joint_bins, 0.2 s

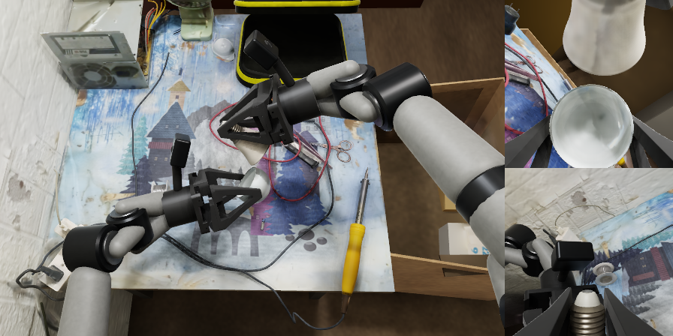R joints -52 19 -53 -53 49 17 -73, 519 26 183, -18 92 -35, 86 -2 -51, 25. L joints 14 6 -1 -108 17 47 -66, 454 -7 103, 29 -96 -2, -66 -21 72, 56. Camera 219 -26 711, 40 2 -91, 2 -100 -2

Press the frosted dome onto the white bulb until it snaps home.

128 128 128 128 128 128 128 0 128 127 128 128 128 128 128 43
